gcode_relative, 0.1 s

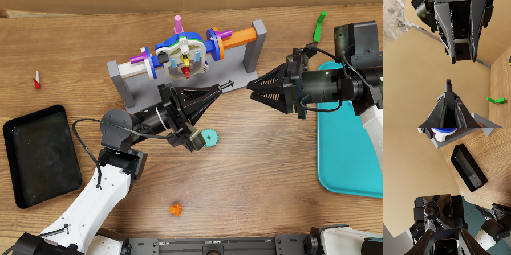R 296 -71 347, 15 91 -40, -44 -30 -84, 23. L 296 11 339, 35 -92 18, -35 -30 -88, 8. Camera 30 42 908, 33 2 -94, -2 -100 -2

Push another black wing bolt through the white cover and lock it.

T1 G91 G1 X1.7 Y0.5 Z-1.6 A0.0 B-0.5 C0.0 S23.2
T2 G91 G1 X8.0 Y-4.8 Z-7.4 A-3.6 B4.5 C3.9 S0.0
